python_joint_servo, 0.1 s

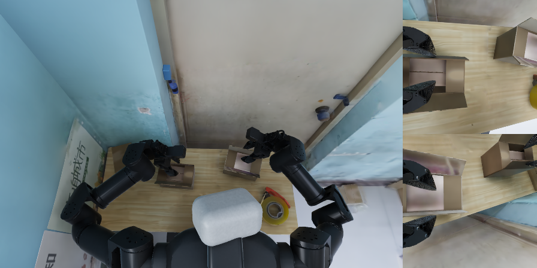R joints -34 -40 35 -111 10 58 75, 468 -146 157, 13 48 -87, 97 -26 0, 49. L joints -41 57 -50 -120 -3 46 -76, 398 173 156, -3 -37 -93, -100 10 0, 47. Camera 20 49 1310, 43 1 -90, 0 -100 -1
right.servo_j([-0.590, -0.696, 0.611, -1.939, 0.169, 1.011, 1.312])
right.gripper.move(0.049)
left.servo_j([-0.707, 0.990, -0.865, -2.098, -0.051, 0.811, -1.335])
left.gripper.move(0.047)

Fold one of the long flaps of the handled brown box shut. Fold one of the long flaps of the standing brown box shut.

right.servo_j([-0.558, -0.708, 0.601, -1.990, 0.170, 1.037, 1.303])
right.gripper.move(0.046)
left.servo_j([-0.679, 1.017, -0.852, -2.141, -0.039, 0.824, -1.319])
left.gripper.move(0.041)
